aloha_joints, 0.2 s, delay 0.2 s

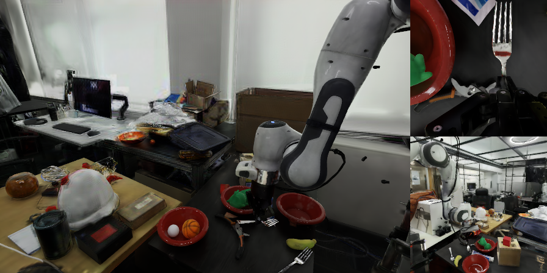R joints 4 50 4 -118 -19 170 -48, 535 107 75, 3 0 -100, -95 31 -3, 5. Camera 247 611 586, 69 -63 -35, -67 -74 0
[0.078, 0.878, 0.064, -2.068, -0.323, 2.969, -0.837, 0.06]

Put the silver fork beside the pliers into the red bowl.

[-0.270, 0.637, 0.229, -2.287, -0.417, 2.882, -1.311, 0.00]
